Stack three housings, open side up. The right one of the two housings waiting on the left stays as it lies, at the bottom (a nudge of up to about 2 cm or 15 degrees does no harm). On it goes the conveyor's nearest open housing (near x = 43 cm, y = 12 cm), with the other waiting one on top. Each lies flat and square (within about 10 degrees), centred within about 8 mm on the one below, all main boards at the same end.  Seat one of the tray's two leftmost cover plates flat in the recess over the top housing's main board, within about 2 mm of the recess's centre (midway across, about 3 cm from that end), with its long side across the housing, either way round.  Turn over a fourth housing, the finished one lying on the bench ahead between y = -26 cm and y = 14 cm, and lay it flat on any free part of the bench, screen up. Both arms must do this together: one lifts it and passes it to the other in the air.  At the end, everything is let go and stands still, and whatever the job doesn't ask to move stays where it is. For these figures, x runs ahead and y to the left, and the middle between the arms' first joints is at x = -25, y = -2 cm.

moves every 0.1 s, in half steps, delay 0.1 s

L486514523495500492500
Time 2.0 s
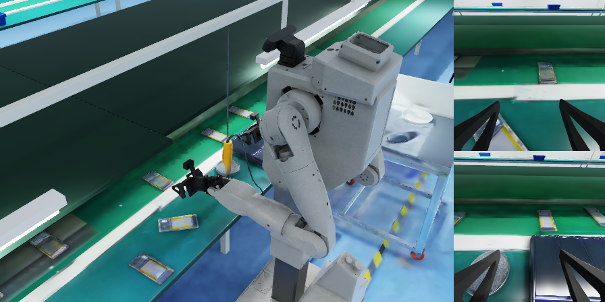C534 R523784716426538556560500580089e647772617 L451784618426537556560499580089e581772529

R500500504 L472530545489500487500
R500500504 L459530562487500485500
L456524564489500487500
L455528560489500485500e420528549
L459532560489500485500e420524547
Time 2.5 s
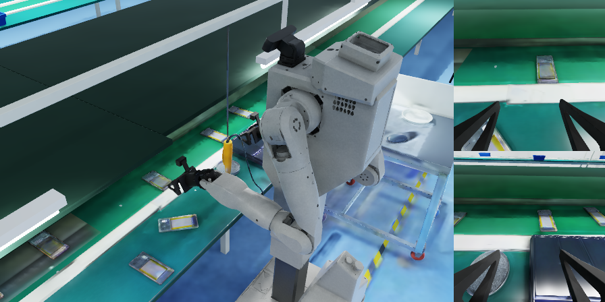C534 R523784716426538556560500580089e647772617 L445791628431550552560500580089e571778539

L459528562489502485500
L455526558489502487500
L457526560489500487500
L457526562491500489500
L462526568491502489500e429504555
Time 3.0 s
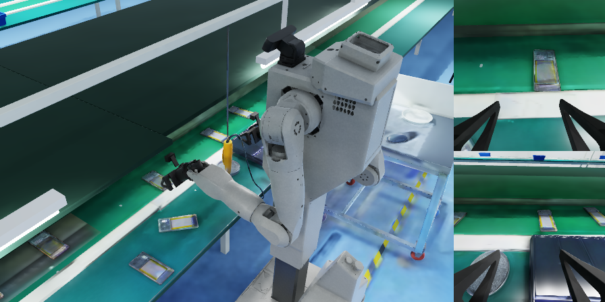C534 R523784716426538556560500580089e647772617 L435799642438563547560500580089e554782552

L460524564491502489500e426502551
L458520564493502491500
L453518558493502493500
L457520560493502493500
L461520564493502493500
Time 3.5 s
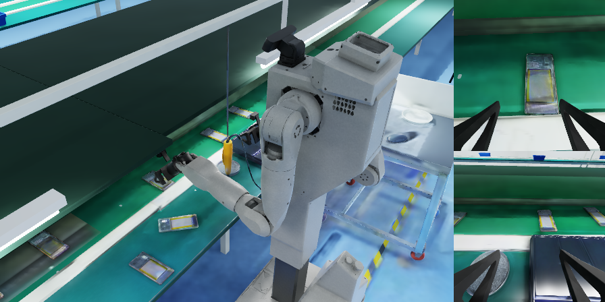C534 R523784716426538556560500580089e647772617 L426805657444571543561500579089e539782564

L463516558493502493500e407486514
L453512536494500497500e423486517
L457508518494500499500
L475514516
L490520519
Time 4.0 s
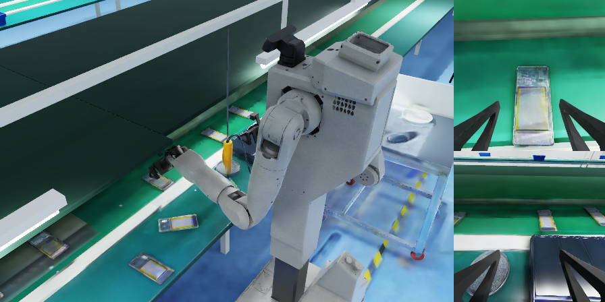C534 R523784716426538556560500580089e647772617 L418808668448575541562500579089e523779569

L493522517498502496500
L493516515e474494500
L493510509e473494492
L494510505
L489516489
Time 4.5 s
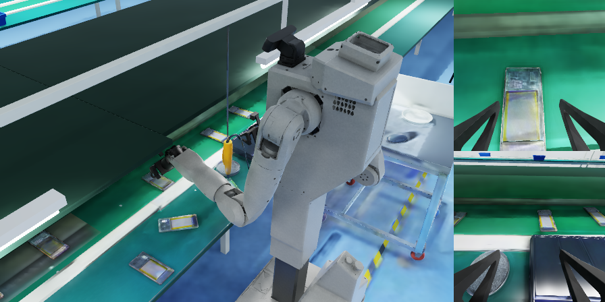C534 R523784716426538556560500580089e647772617 L419812674451576542564498577089e520778571

L493518489
L495516494
L496510496e485498487
L495508494e485498487
L493502493
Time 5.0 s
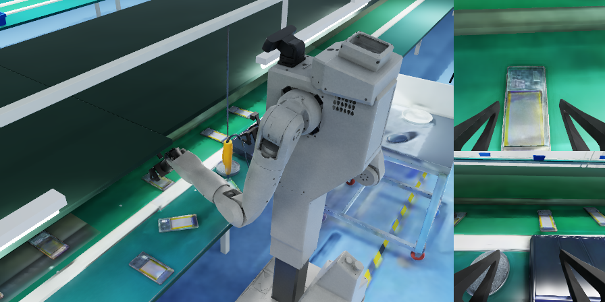C534 R523784716426538556560500580089e647772617 L419815673451576542563498578089e518778570

L491500495
L494500497
L496500496
hold
hold
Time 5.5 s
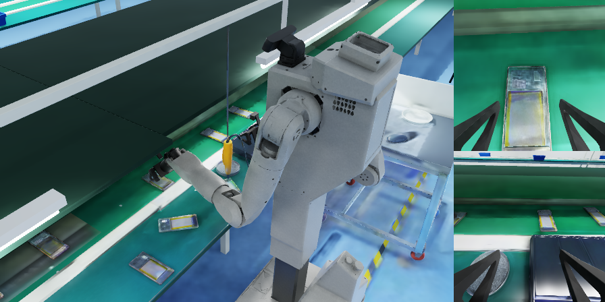C534 R523784716426538556560500580089e647772617 L418815673450576541563499578089e517778569

hold
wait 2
L502510498
L504518496
L505522493
L508514495
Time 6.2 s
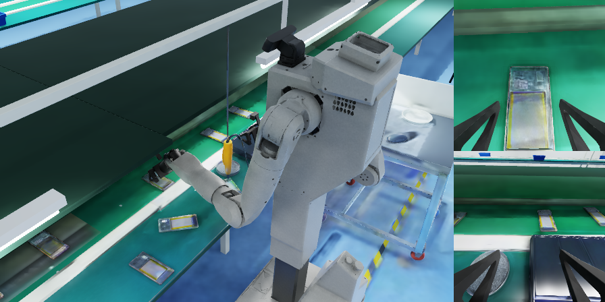C534 R523784716426538556560500580089e647772617 L417816672449576541563499578089e517778569

L510516495e490500483
L510518497e486498479
L503518494
L497514490
L502510496
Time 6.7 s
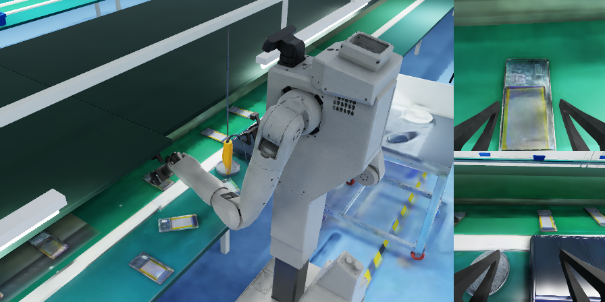C534 R523784716426538556560500580089e647772617 L419820671450576541563499578089e516778565

L504506498
L504504500e491498491
L504504500e491498493
hold
hold
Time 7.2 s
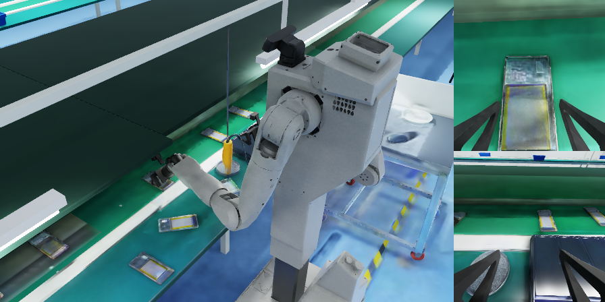C534 R523784716426538556560500580089e647772617 L419821671450576541563499578089e515777564

hold
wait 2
L500504504
L499510506
L498510504
L498508502
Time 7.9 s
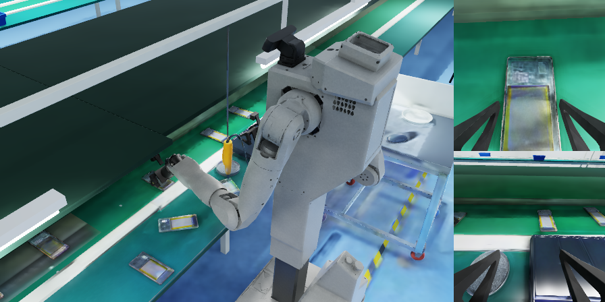C534 R523784716426538556560500580089e647772617 L418822670450576541563500578089e514777564

L500508502e483496489
L500506502500500500460e483496487
L498502498500500500460
L498504496500500498460
L500504496498500500460
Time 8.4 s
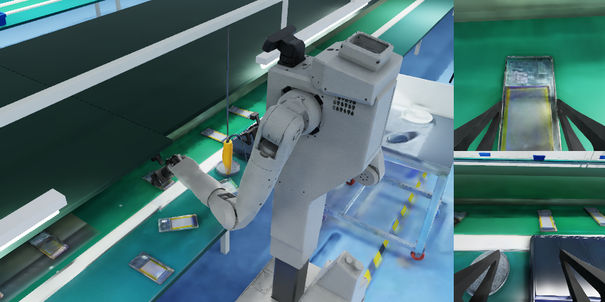C534 R523784716426538556560500580089e647772617 L419823672450576541563500578080e512777563

L500504496498500500460
L498504496
L498502496
L498502496
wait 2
L494482505
L487462507
L492432505
L498404500
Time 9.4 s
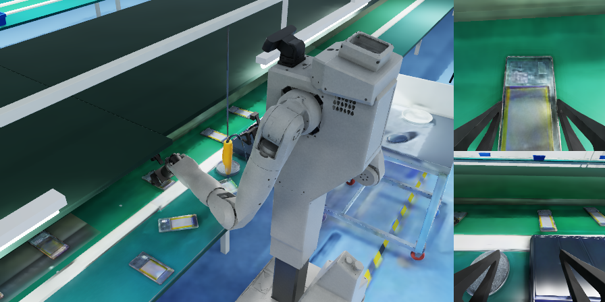C534 R523784716426538556560500580089e647772617 L419823671451577540563500577080e512777564

L521416484506494503490e511506471
L539450460506488503490e530512453
L544482448502490502490
L547502438500488502490
L547498440502486502490
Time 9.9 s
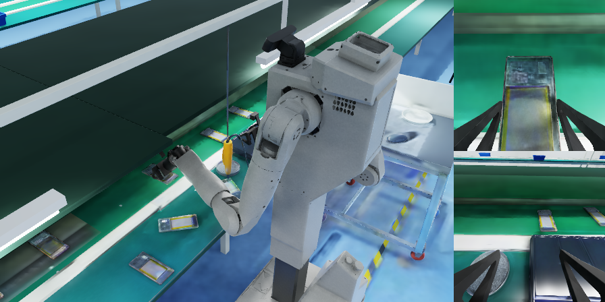C534 R523784716426538556560500580089e647772617 L423808663446576537557501582080e517778557

L547490440504484504490e556512447
L549494443504484502490e554508449
L549494443504486502490
L542494436502482504490
L544498434502482502490
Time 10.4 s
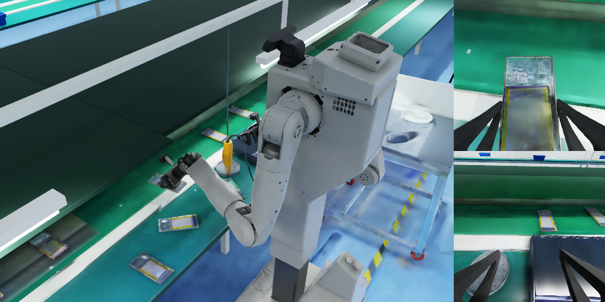C534 R523784716426538556560500580089e647772617 L432808647441575529545501589080e530781546

L551500439502484500490
L551498443504484500490
L531494465504490502490
L531496463502490500490e564500498
L532492453502486500490e579498503
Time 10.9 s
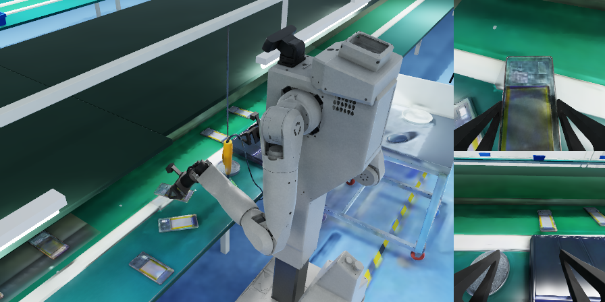C534 R523784716426538556560500580089e647772617 L441810632438575522534501594080e546781538

L543492442502482500490
L557506441502484496490
L549506441502484496490e590488500
L535498447502484498490e585488512
L527494469502490500490
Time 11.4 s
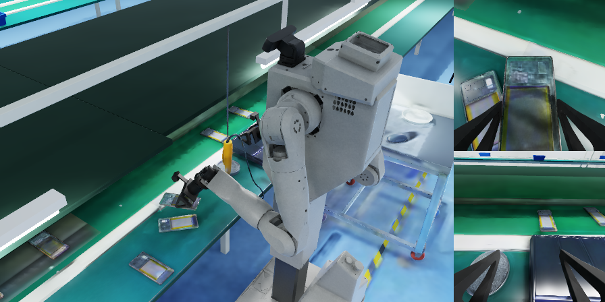C534 R523784716426538556560500580089e647772617 L449811617436576513521501598080e562779536

L529494485504494498490
L518492480502494500490e541492512
L514492477502492500490e541492514
L517494482500494500490
L515494493
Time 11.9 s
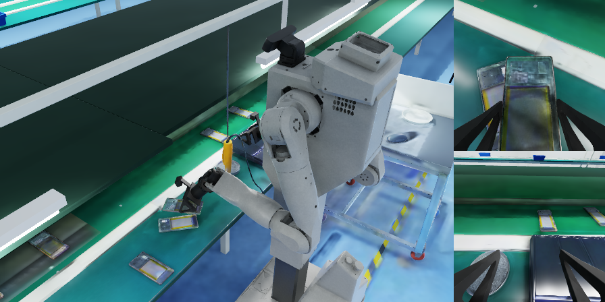C534 R523784716426538556560500580089e647772617 L453811611436576509515501599080e572777538

L507496493502498500490
L505500493e521496510
L505500493502496502490e521496512
L506502497
L504506500
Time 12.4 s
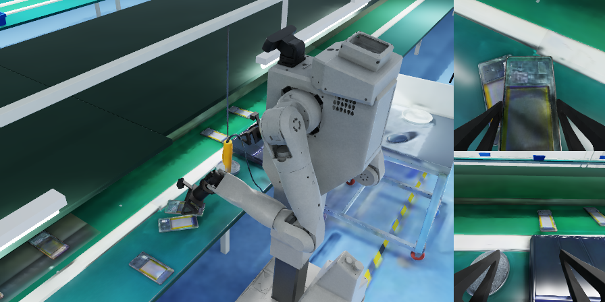C534 R523784716426538556560500580089e647772617 L456812609437577509514500599080e576776539

hold
L500494502
L500490502
L498490502
L498490502
L498490500
L500492500
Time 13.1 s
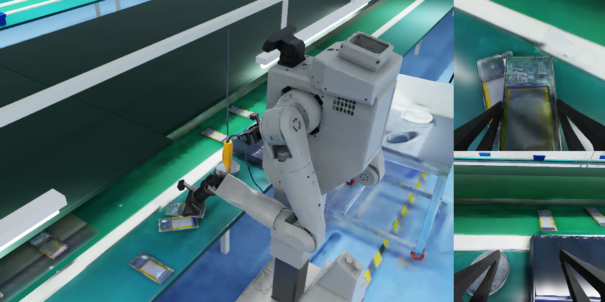C534 R523784716426538556560500580089e647772617 L456814609437577508513501599080e576776539

L500496502
hold
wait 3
L491504487500490500490
L483508471500482500490
L481512464500476498490
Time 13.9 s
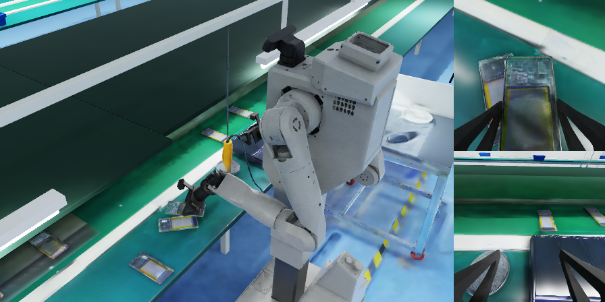C534 R523784716426538556560500580089e647772617 L455813608436576506510500600080e577776540

L477510466500476500490
L477508472502476500490
L480508476502478500490e507502552
L486506483500486500490e506500540
L489506491500488500490
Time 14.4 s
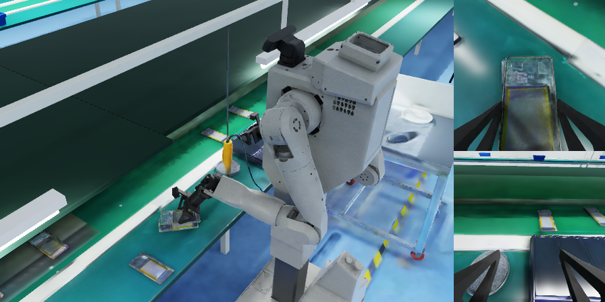C534 R523784716426538556560500580089e647772617 L450816599436576493490501599080e579776549

L489508491502488498490
L487506487502488500490
L491508493500492500490
L496514498
L498516500
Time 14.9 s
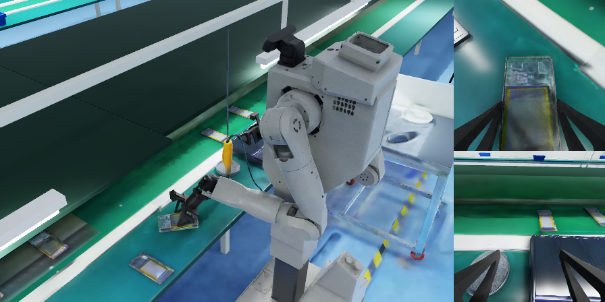C534 R523784716426538556560500580089e647772617 L448818596437576488482500598080e580776554

L496510500
L496508500
L496510500
L496506500
hold
